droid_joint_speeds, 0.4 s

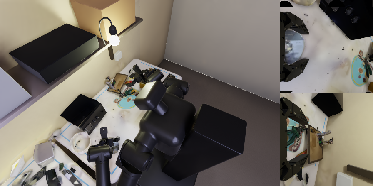R joints 5 -13 -20 -140 11 75 49, 476 -329 147, 77 24 -59, 28 -96 -3, 108. L joints 4 54 -17 -139 41 72 -9, 313 149 5, 29 -39 -88, -79 -62 2, 92. Camera -88 354 1123, 32 -51 -80, -85 -52 0

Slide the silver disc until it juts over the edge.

[0.00, 0.00, 0.00, 0.00, 0.00, 0.00, 0.00, 0.00, 0.04, 0.03, -0.01, 0.02, -0.02, -0.07, 0.00, 0.14]
